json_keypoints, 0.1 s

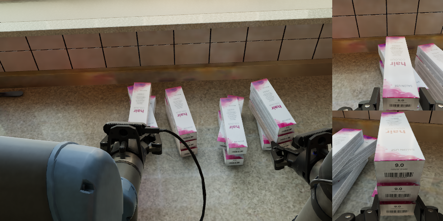R 598 -278 48, 83 24 -50, 27 -96 -1, 45. L 609 89 110, 89 -7 -45, -7 -100 0, 55. Camera 5 -3 897, 65 2 -76, -2 -100 -4
{"right": {"points": [498.7, -307.1, 108.1, 589.4, -246.9, 47.9, 607.2, -309.8, 47.4]}, "left": {"points": [502.4, 97.5, 164.1, 606.4, 51.9, 110.3, 612.1, 127.0, 110.2]}}

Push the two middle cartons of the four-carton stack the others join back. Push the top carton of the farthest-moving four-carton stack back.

{"right": {"points": [498.8, -307.0, 108.2, 590.4, -250.5, 47.9, 606.2, -306.3, 47.4]}, "left": {"points": [504.1, 96.7, 163.3, 608.8, 59.7, 109.4, 613.1, 117.5, 109.4]}}
